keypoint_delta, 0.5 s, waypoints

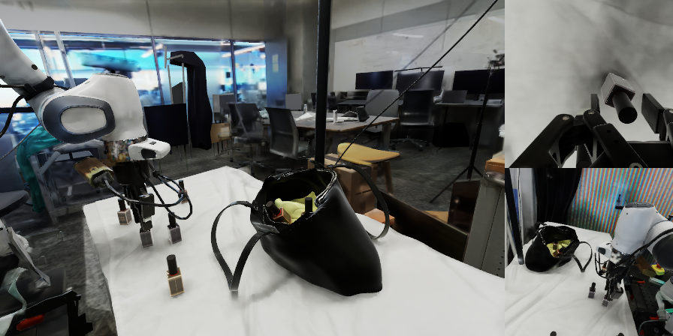R -288 320 560, 0 100 0, -69 0 72, 46. Camera 389, -1 32 95, 100 5 0

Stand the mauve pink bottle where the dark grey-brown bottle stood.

R498502504469501532533501466
